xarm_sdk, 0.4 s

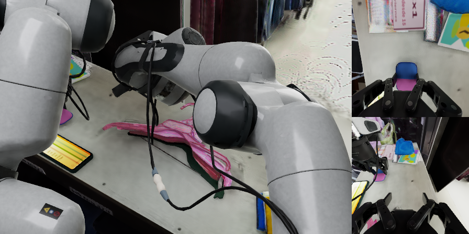R 650 388 92, 22 66 -71, 95 -32 -1, 90. L 541 571 18, 2 0 -100, 97 -26 2, 56. Camera -291 -157 898, 70 29 -65, 38 -92 0
right.set_servo_cartesian([649.9, 388.4, 92.0, -179.3, -44.4, 70.6])
right.set_gripper_position(850)
left.set_servo_cartesian([541.3, 571.0, 17.7, 179.1, -0.4, 75.1])
left.set_gripper_position(534)

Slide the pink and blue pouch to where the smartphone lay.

right.set_servo_cartesian([650.0, 388.6, 92.2, -179.3, -44.4, 70.7])
left.set_servo_cartesian([546.5, 592.6, 18.6, 180.3, 0.4, 74.8])
left.set_gripper_position(156)
